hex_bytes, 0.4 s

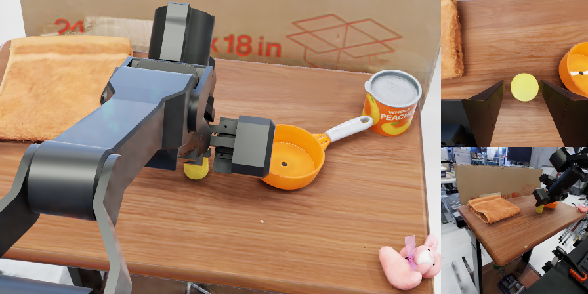R -30 587 491, 10 85 52, 98 -1 -17, 49. Camera 630, 0 77 64, 100 0 0

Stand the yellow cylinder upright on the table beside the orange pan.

8508046DD7FF80D80200F
